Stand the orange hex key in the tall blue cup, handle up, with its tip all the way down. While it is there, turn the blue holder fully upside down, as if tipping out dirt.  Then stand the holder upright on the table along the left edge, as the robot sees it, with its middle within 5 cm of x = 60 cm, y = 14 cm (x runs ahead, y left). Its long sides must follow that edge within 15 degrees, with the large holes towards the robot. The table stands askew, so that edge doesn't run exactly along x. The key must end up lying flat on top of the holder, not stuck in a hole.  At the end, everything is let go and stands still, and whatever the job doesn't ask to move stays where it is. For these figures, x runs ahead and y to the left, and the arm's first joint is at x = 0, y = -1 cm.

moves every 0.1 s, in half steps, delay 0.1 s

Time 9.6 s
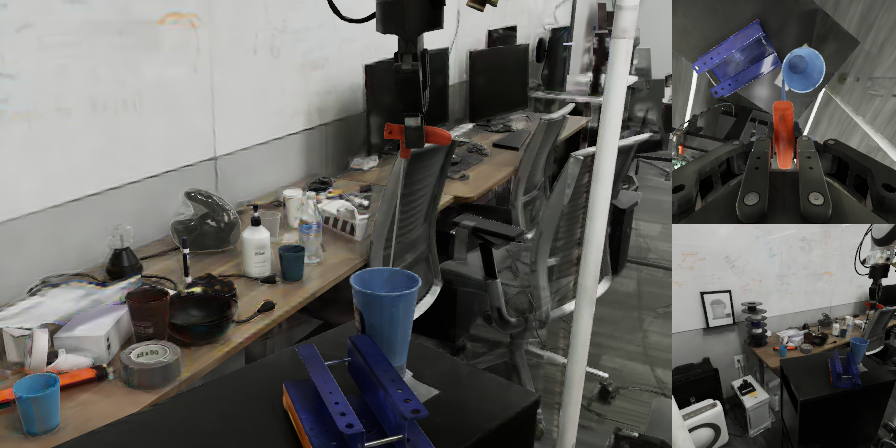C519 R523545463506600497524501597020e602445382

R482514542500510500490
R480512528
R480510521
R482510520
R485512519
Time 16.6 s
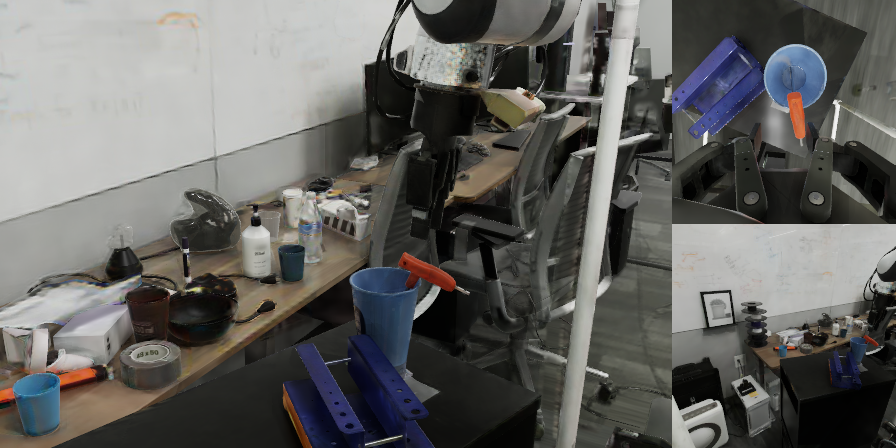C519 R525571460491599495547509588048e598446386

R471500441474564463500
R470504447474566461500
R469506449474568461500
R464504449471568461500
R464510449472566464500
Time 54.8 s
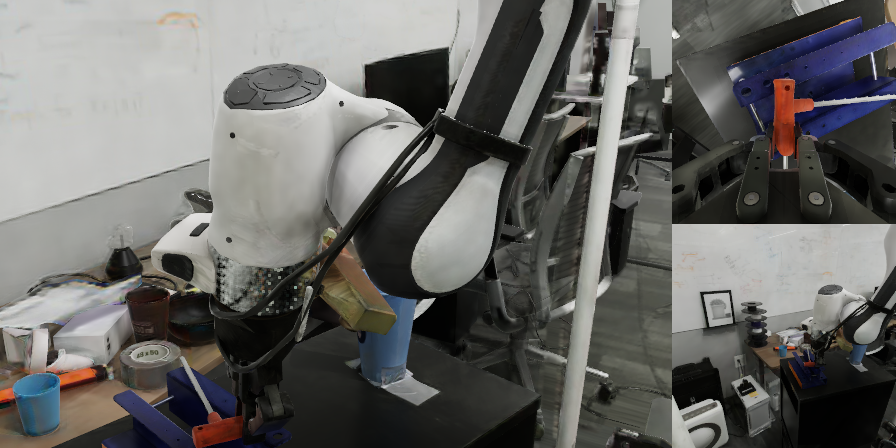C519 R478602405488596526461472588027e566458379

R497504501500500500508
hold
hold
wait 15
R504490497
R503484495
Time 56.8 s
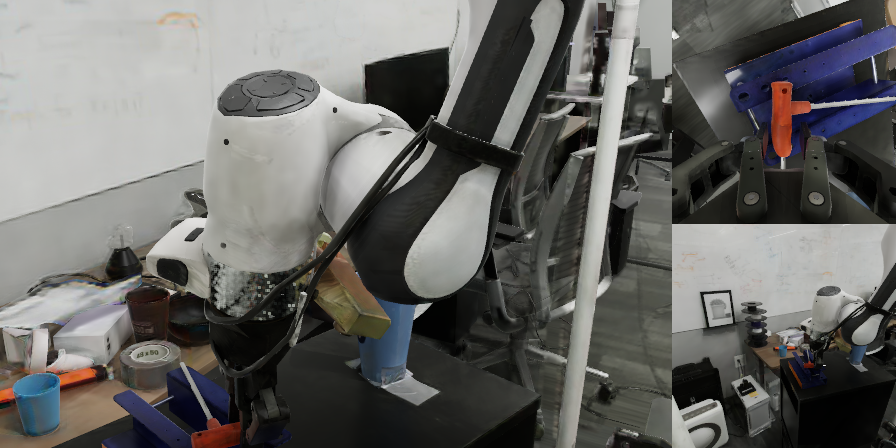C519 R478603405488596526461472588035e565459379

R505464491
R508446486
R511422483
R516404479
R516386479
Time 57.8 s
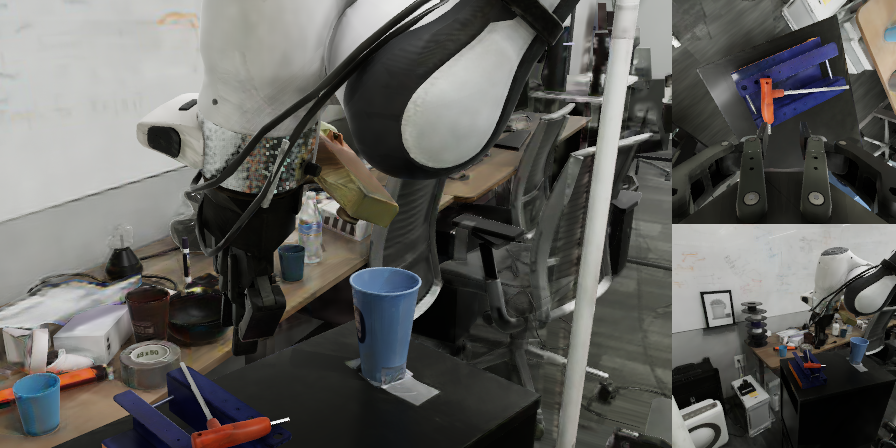C519 R478573402485595528464469588035e584449375

R513484489495496493500
R510498490496496491500
R507504490496496491500
R505504491495496493500
R503504490495496493500
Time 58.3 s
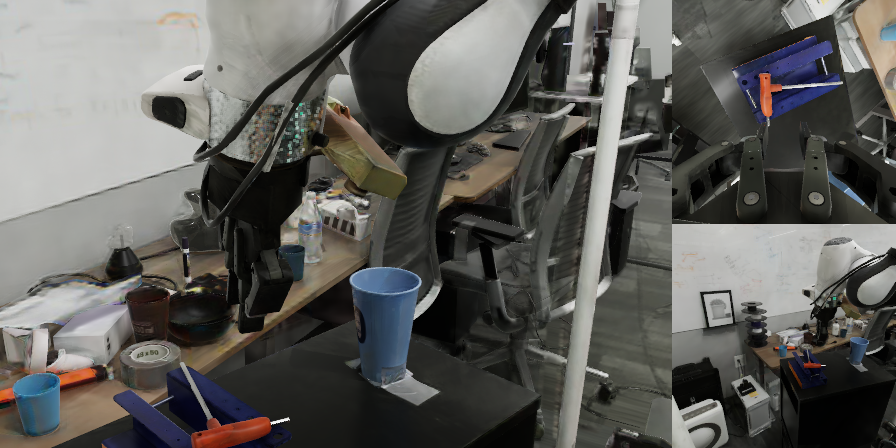C519 R479570402486595528464469588035e588447375

R503504490497496494500
R501502494497496494500
hold
R494498503
R493498505
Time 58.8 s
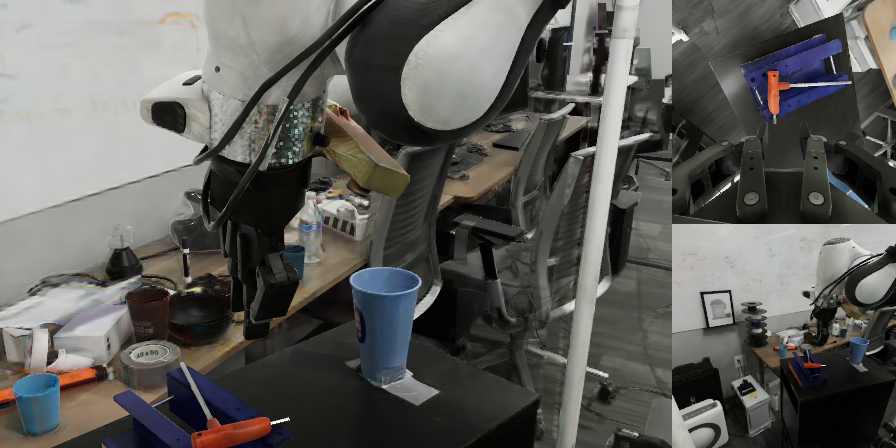C519 R480571400489596525461472588035e588447374

R494498503
R495502502
R496504500
R496504500
R497504501
R497504501
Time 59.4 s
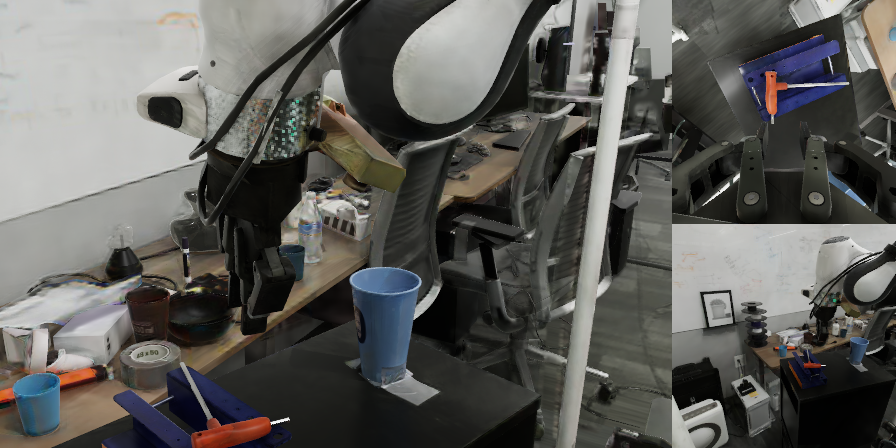C519 R480570401489596526461472588035e588447375

hold
hold
hold
hold
hold
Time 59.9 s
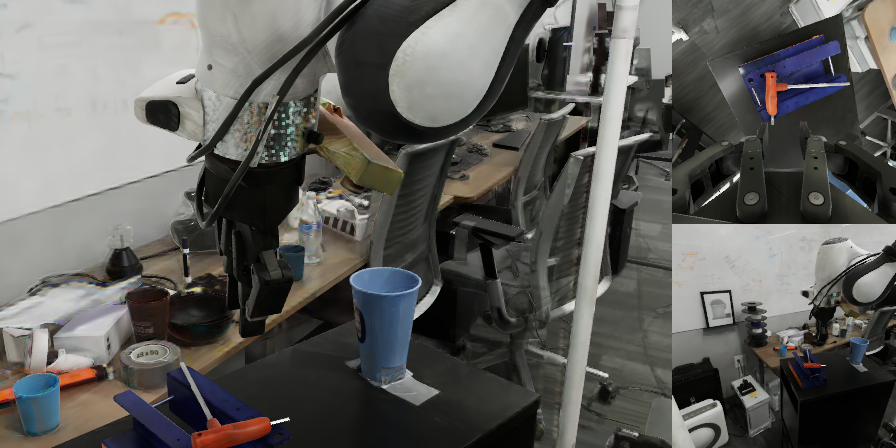C519 R479571401489596525461472588035e587448375

hold
hold
hold
hold
hold
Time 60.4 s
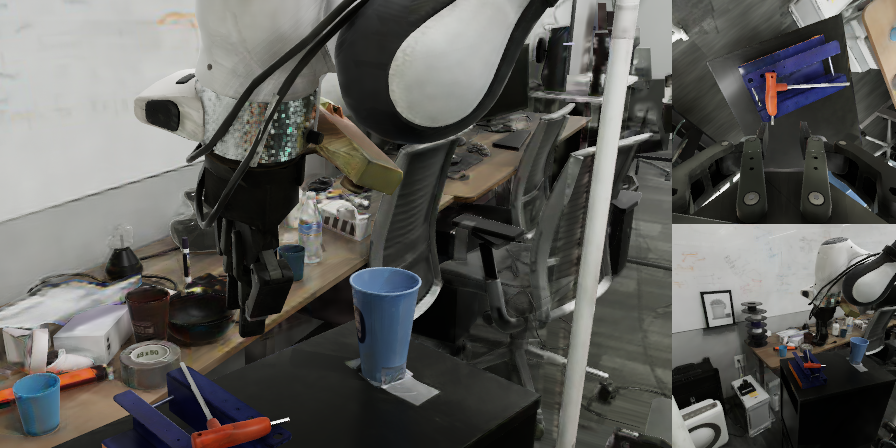C519 R479571401489596525461472588035e587448375

hold
hold
hold
hold
hold
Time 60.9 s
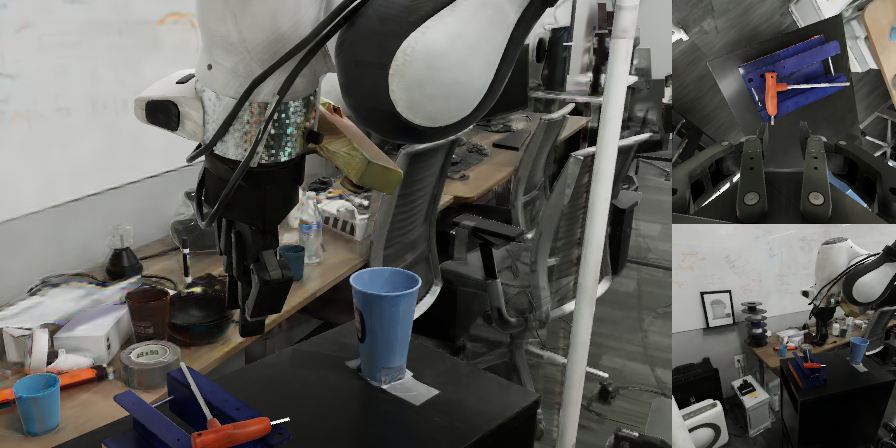C519 R479571401489596525461472588035e587448375

done
